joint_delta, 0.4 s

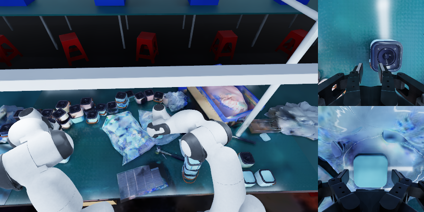R joints 19 41 6 -103 -7 144 -16, 591 -27 20, 0 0 -100, 0 -100 0, 80. L joints 21 22 16 -115 -9 136 92, 482 660 139, 0 -1 -100, -100 8 0, 30. Camera -61 11 1114, 65 -4 -76, -5 -100 1

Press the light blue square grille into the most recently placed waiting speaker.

R502502498505499496504501 L500500500500500500500501
